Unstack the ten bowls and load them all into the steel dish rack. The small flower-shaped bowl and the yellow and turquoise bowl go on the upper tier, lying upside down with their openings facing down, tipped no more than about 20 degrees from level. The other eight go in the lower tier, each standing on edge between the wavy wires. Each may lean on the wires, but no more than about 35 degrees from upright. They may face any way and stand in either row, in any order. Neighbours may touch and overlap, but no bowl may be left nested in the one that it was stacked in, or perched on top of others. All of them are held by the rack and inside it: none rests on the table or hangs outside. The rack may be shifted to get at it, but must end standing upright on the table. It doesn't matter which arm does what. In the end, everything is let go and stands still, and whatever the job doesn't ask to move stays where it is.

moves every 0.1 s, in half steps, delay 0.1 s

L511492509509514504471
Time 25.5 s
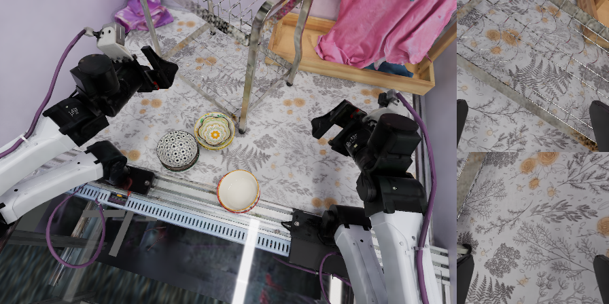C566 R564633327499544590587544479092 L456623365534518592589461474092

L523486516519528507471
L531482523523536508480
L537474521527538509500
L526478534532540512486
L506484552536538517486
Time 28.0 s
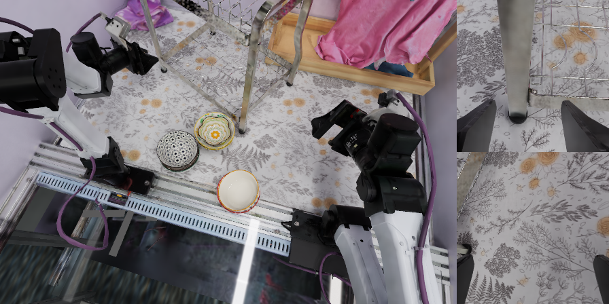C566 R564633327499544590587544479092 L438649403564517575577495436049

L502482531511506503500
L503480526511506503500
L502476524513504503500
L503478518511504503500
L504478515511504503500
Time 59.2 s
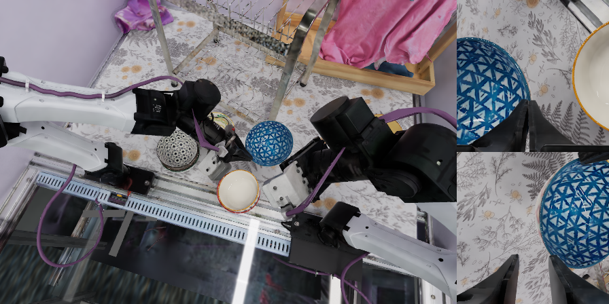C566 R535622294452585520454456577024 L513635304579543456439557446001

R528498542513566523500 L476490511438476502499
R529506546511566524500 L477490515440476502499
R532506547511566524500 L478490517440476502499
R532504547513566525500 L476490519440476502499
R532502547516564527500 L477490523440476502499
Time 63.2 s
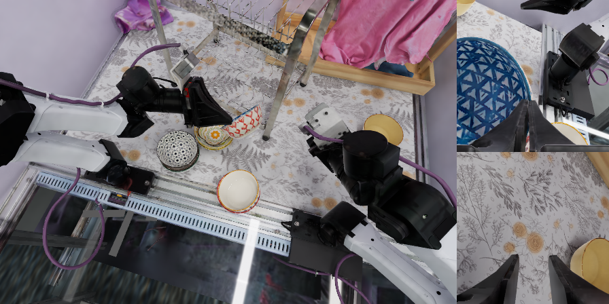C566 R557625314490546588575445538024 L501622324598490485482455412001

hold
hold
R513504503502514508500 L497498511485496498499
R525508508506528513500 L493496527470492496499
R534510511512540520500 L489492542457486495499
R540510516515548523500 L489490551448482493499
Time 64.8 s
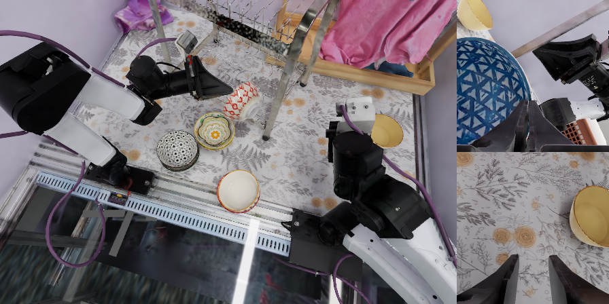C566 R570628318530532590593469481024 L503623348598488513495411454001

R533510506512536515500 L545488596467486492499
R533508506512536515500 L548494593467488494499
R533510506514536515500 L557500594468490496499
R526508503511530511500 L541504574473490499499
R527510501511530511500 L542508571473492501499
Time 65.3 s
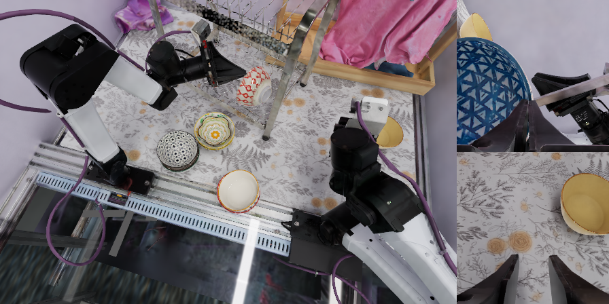C566 R574629320543529585590480462024 L512623362598490518496405468001

R528508503511532511500 L548510570473492501499
R532510502512534513500 L561510581473492501499
R535514501514536513500 L567516585470492504499
R535514501514538515500 L566520583468492505499
R535514499516536514500 L565518578471492506499
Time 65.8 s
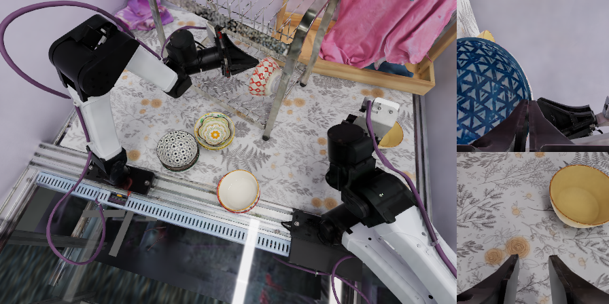C566 R578631320554528579584490447024 L521627374597495522500402480001

R535514501516538514500 L568516575471494506499
R537514498516538514500 L571512572471494506499
R535512499516536512500 L569508562474496505499
R537514498516536512500 L574504557478496502499
R537514498518536514500 L579504553482498501499
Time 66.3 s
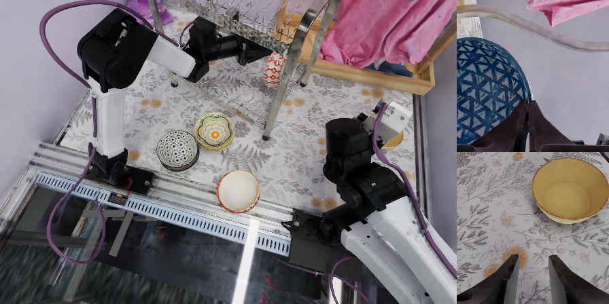C566 R583632321566527570572503431024 L533630387597502525504401491001

R536516496516536512500 L580502551483498498499
R541518497518540514500 L558500536487498499499
R545520498521544515500 L532496518487498499499
R551520498525548516500 L515492508491498498499
R553520498528548517500 L512486507493498496499
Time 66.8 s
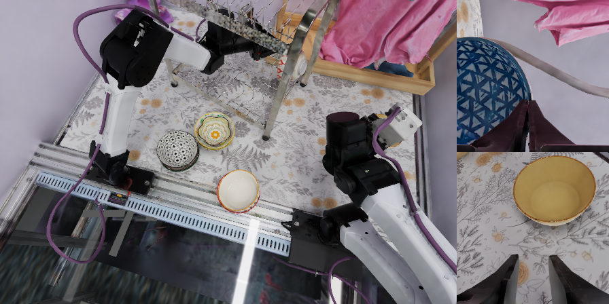C566 R589636322577528557555516418024 L542632393597506525507400496001

R554520500528546517500 L512482507494498493499
R557520503527546515500 L512480507496498493499
R554524502522540511500 L510482506496500495499
R548524499515532508500 L507490502
R539518498512524505500 L504496499
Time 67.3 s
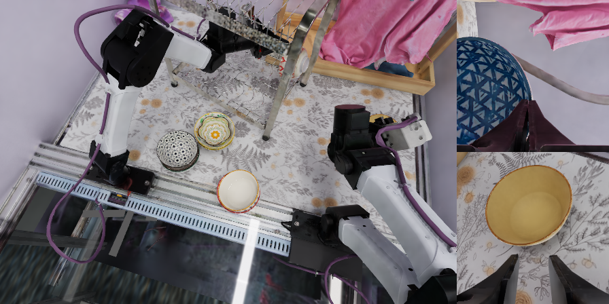C566 R599641323587531539530531409024 L543630394597504525505400498001

R532516495509518504500 L502504499
R526520495503514503500 L501506498
R521522494499510502500 L500504500
R519522495499510502500
R519522495499508502500
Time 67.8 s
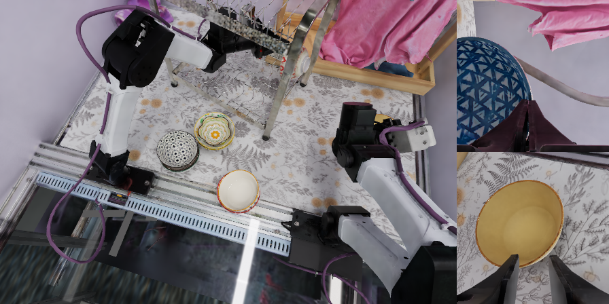C566 R604642323590530531519536409024 L544630394597504525505400500001

R519524493497508505500
R515522494497506505500
R509518494497504503500
R505516495
R502514493
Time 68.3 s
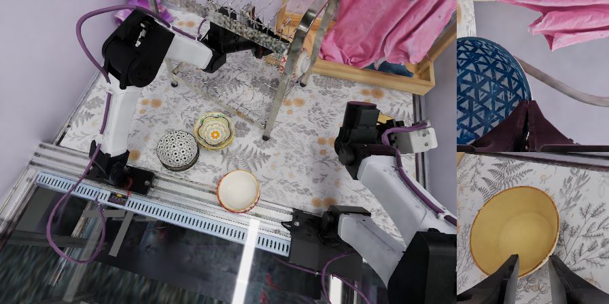C566 R607644323591531528515537409024 L544631394597505525505400500001

R502514493494502502500
R502514493494502502500
R502514493494502502500
R502510493
R502506493
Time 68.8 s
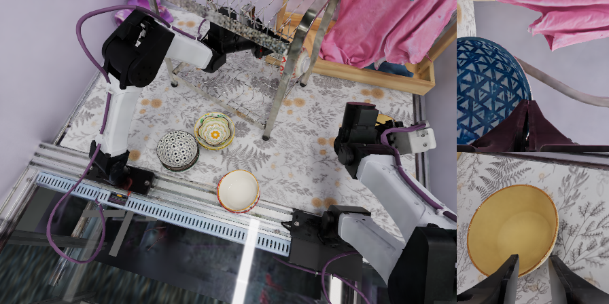C566 R607645323591531527515537408024 L544630394597505525505400500001

R501504496
R499504496
hold
hold
hold
hold
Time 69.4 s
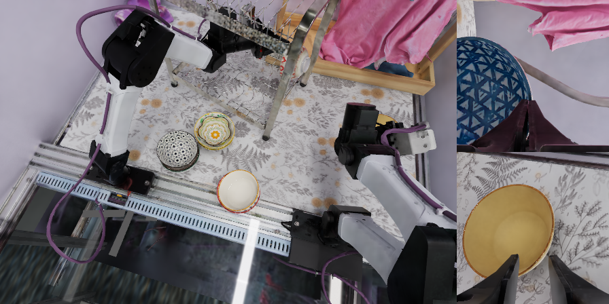C566 R607646322591532526514536408024 L544630394597505525505400500001

L498508492505498503499
L496514485508496506499
L497518482508496508499
L495524483506496507499
L493524483504498505499
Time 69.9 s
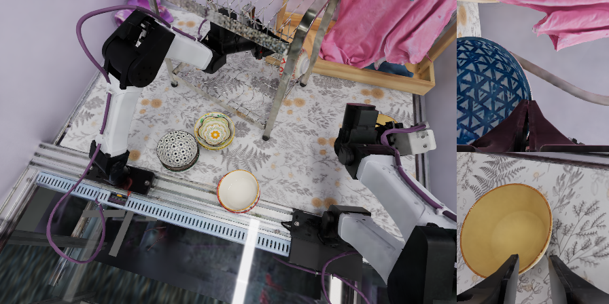C566 R607646322591532526514535408024 L544632394596505526506400497001

L492522486
L491522488
L491524488501496504499
L492526488
L493522489
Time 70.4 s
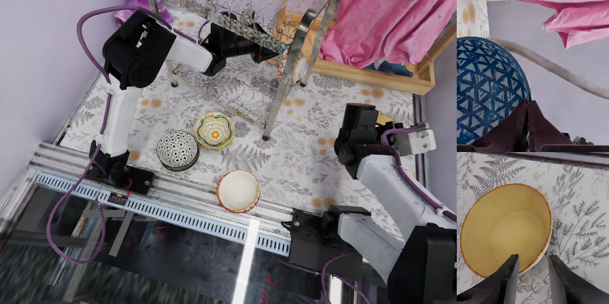C566 R607646322591532526514535408024 L544635393596508526509400496001

L495516489
L495514489
L497514488
L497514488
L497512488
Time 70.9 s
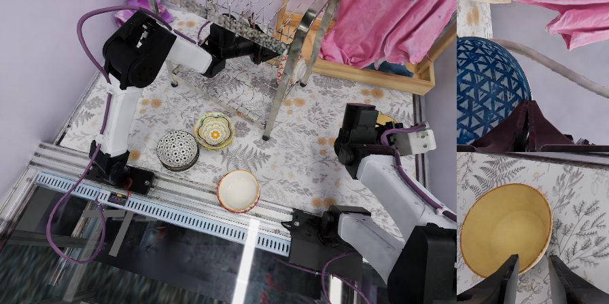C566 R607646322591532526514535408024 L543636393596507527509401496001

L499510490
L500510492
L502510491
L500510492
L500510494
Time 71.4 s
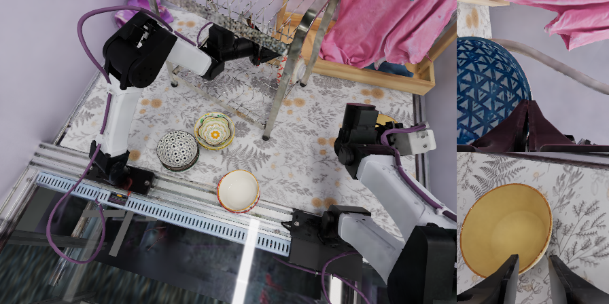C566 R607646322591532526514535408024 L543636392596506528508400494001

L500508494
L501508496
L501510496
L501508496
L501508496
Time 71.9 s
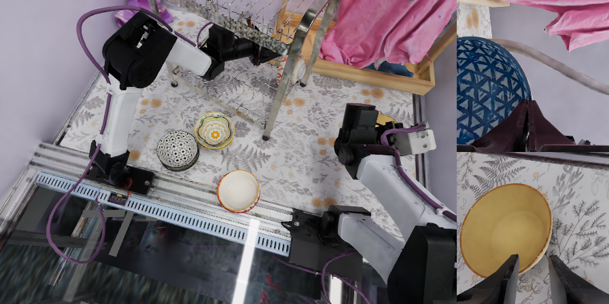C566 R607646322591532526514535408024 L543636392596506529508400495001

L501508496
L501508496
L501508496
L501508496
L501508496
L501508498
L492514502
L486520508501498504499
L487520506502500508499
L489522505505500511499
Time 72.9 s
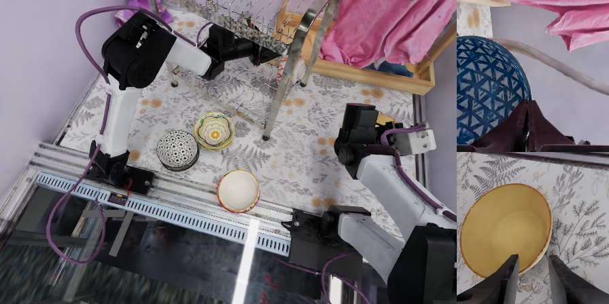C566 R607646322591532526514535408024 L542636392595507529509401495001

L491516506505500509499
L495502512505498503499
L495504512
L495502514
L495500514502496499523
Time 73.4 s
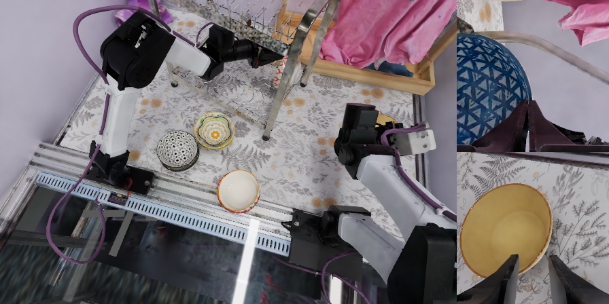C566 R607646322591532526514535408024 L542639391596511527513401493001

L495502514500496500523
L495500514500496500520
L495492514503496497500
L497488513505496495500
L497486513505496495500
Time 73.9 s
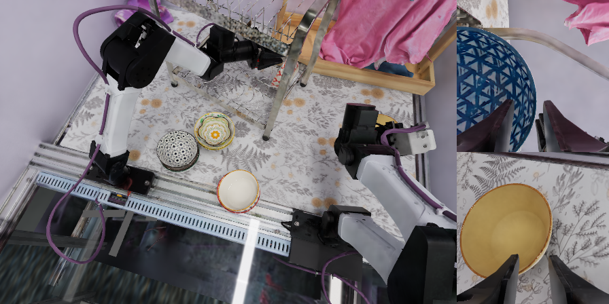C566 R607646322591532526514535408024 L542640391595514527516401495023

L499488511505496495500
L494488510505498496500
L487490512
L481492515
L478492518
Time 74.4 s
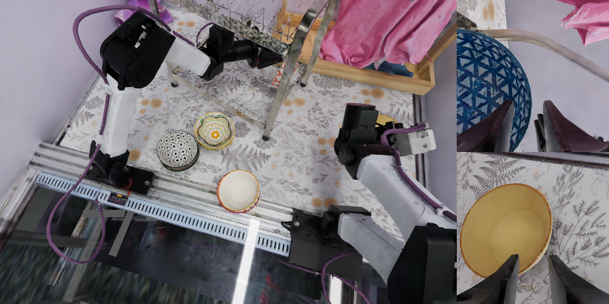C566 R607646322591532526514535408024 L541639391595512527514401494023

L478492517
L480492512
L481490507
L481488507
L485490504
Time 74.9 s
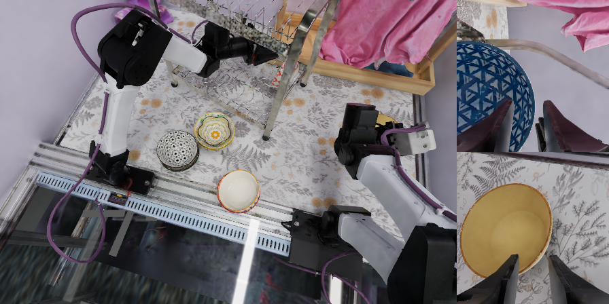C566 R607646322591532526514535408024 L538639395595512529514401494023

L488490501
L493490498
L495490495
L495490497
L495490497
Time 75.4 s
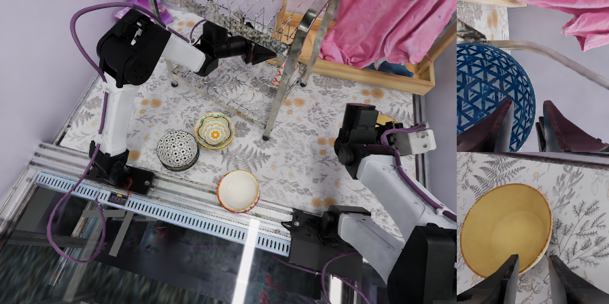C566 R607646322591532526514535408024 L537639395595512528514401494023

L496488499
L496488499
L498488499
L500490500
L500496500
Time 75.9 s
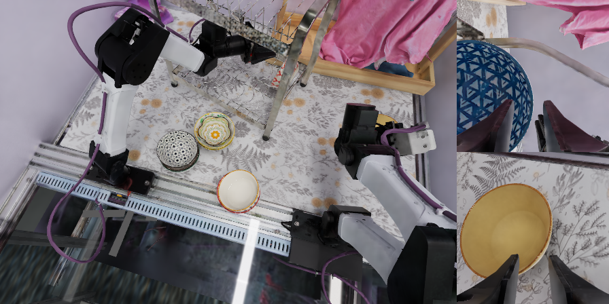C566 R607646322591532526514535408024 L537638395595512528514401493023

hold
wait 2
R507496511502496499500
R514494521504492499500
R524498520504492499500
R531504516504494499500
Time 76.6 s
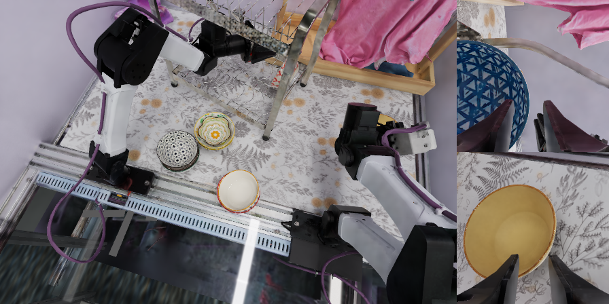C566 R608646323591532527515537408024 L537638395595511528514401493023

R535508513502494499500
R535510513500492500500
R535510515500492500500
R535510515501492498500
R533510516501494498500
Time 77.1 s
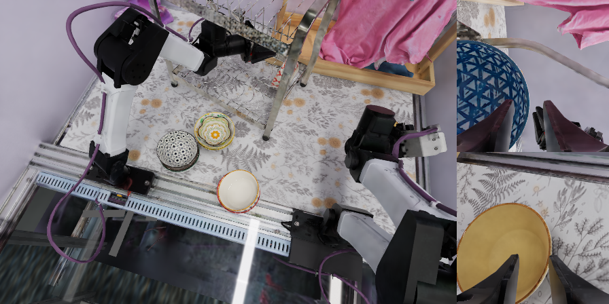C566 R615648323591531527514538409024 L537638395595511528514401493023

R533510514501494498500
R534516509500496500500
R532522504496498501500
R522520504
R512510507
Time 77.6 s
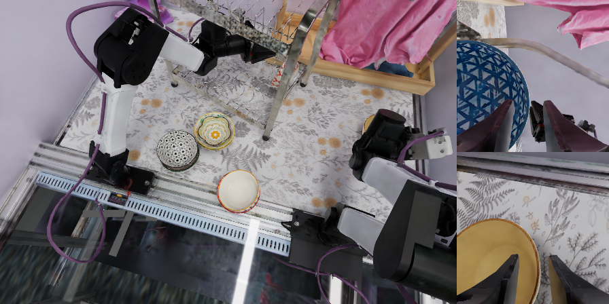C566 R621652322591533525512537408024 L537638395595511528514401493023

R505498511
R505496509
R504498507
R511498511503496497500
R517498516507498496500
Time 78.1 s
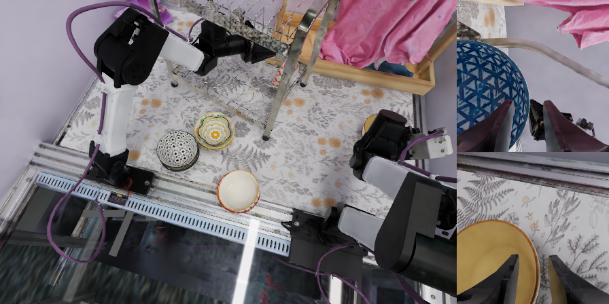C566 R622653323591533526513537408024 L537638395595511528514401493023

R513508517505498496500
R507512517505498496500
R502510514
R499508511504498499500
R498506509502498499500
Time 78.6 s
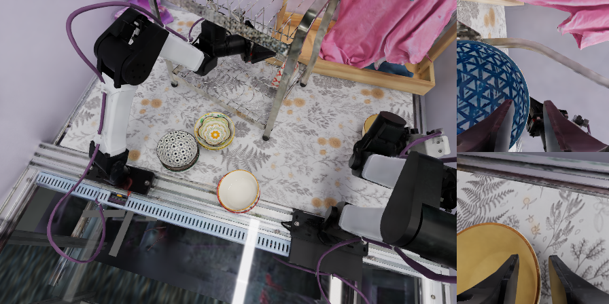C566 R624656324591532526514537408024 L537638395595511528514401493023

R498510507
R495516505498498501500
R495518505
R495508505
R498502507
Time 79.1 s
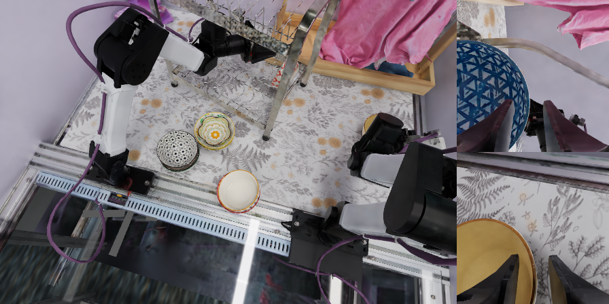C566 R624659324591533526514536408024 L537638395595511528514401493023

R497498505
R497498505
R497500505
R497500505
hold
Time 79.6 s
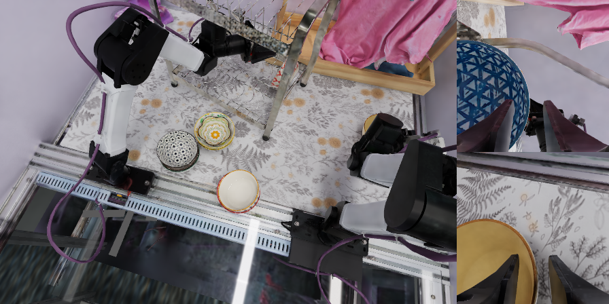C566 R624659325591532526514537408024 L537638395595511528514401493023

hold
R499498502498500501476
R499498502498500501476
R498498501498500501485
hold
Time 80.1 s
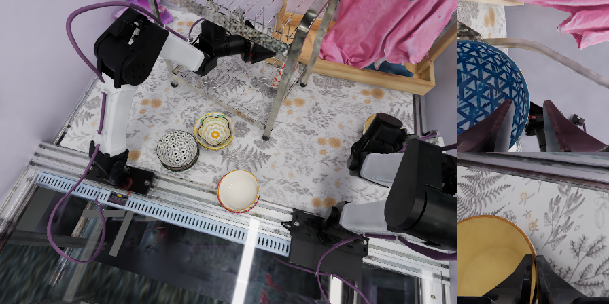C566 R624659325591532526514536408005 L537638395595511528514401493023

hold
hold
hold
hold
hold
hold
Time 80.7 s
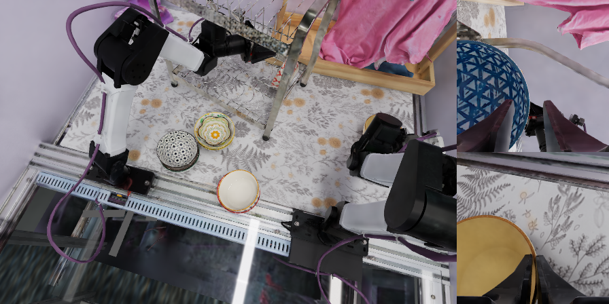C566 R623659325591532526514536408005 L537638395595511528514401493023

R501498498498500501497
R498498494495500504497
R497492490493500504497
R497486488489500505497
R504452499500500500497
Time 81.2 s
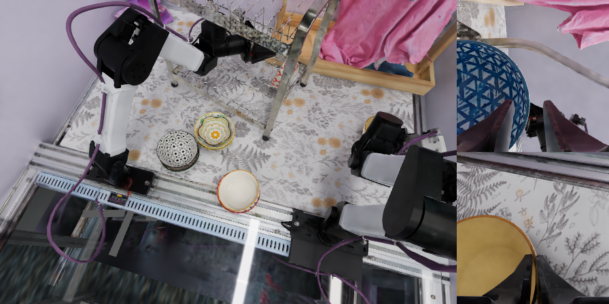C566 R623659323590535525514533406005 L537638395595511528514401493023

R509418512512500497497
R513422517515500494497
R513434523519500493497
R510462520513500494497
R508480514510500497497
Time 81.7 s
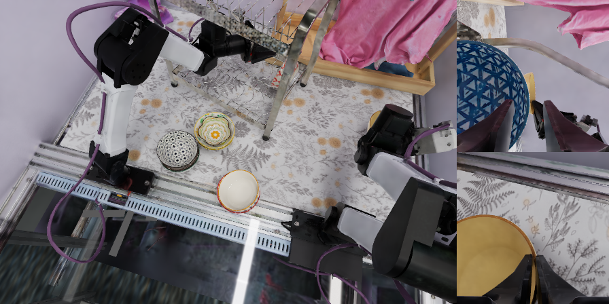C566 R622651323590535525514532406005 L537638395595511528514401493023

R511478516512500497497
R513472517515500494497
R512472520515500494497
R512472520515500494497
R511474518513502494497
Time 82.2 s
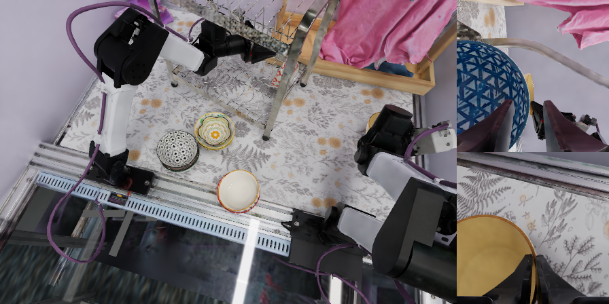C566 R622651323590536526514531406004 L537638395595511528514401493023

R509480512511502495497
R505490505506502498497
hold
R501504496
R499504496
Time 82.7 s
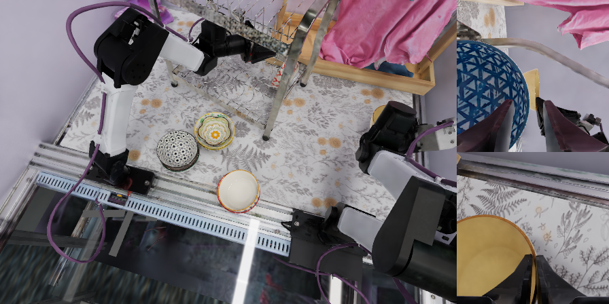C566 R623648325591532527515536408004 L537638395595511528514401493023

R499504498
R499504498
R499504496
R499504498
R499504498
R499504498
R499504498
R476496482484498500497 L474506497502490508500
R455488465465496499497 L446512494504482515500
R433476467460488497497 L426520473502474522500
R422464472460484490497 L421502461506468523500
R422470474461482488497 L428482456512468520500
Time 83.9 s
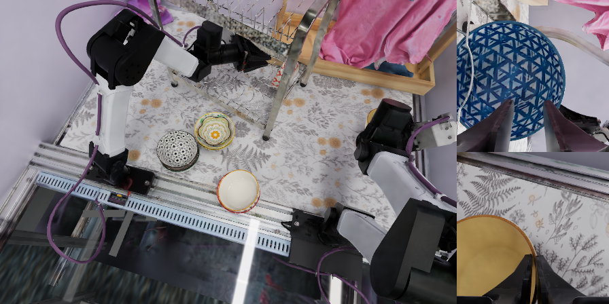C566 R617645324589535528519528406004 L529646391592522533524403498023

R429484468461484488497 L436482449512470520500
R437492465463484487497 L442494439508474523500
R442490468467486486497 L442508433505474526500
R459490472474490487497 L453508451504480522500
R462488473475490486497 L451508451504482522500
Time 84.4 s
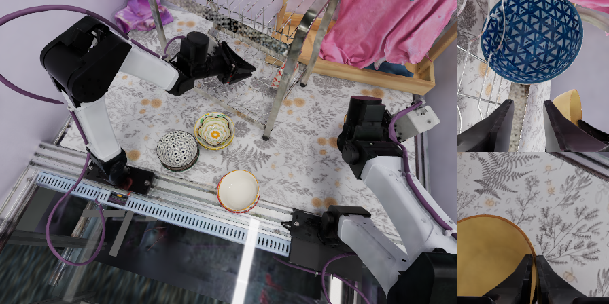C566 R602641324585536538536512408004 L517645380582532547537407500023

R463490471477490484497 L448508448502484524500
R455488471474486482497 L438516432499486527500
R464488475479488483497 L448510440500490523500
R470486473479488483497 L435506453502488522500
R471486471478488481497 L422512463501486525500
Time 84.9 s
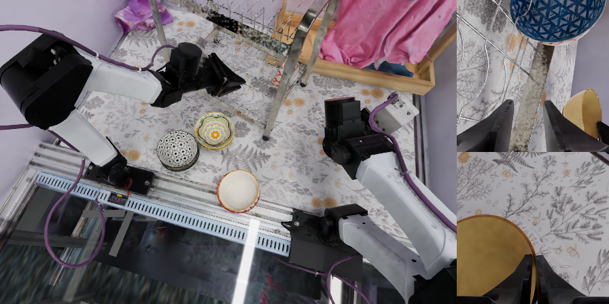C566 R592640324580537546549503413004 L509645369575541553547412502023

R465486470476484480497 L405516462500486529500
R472486472480486479497 L421512468501488525500
R475488469477486477497 L416512475502490524500
R476488467477484475497 L409520479501490527500
R468484467474480472497 L395524479500488529500
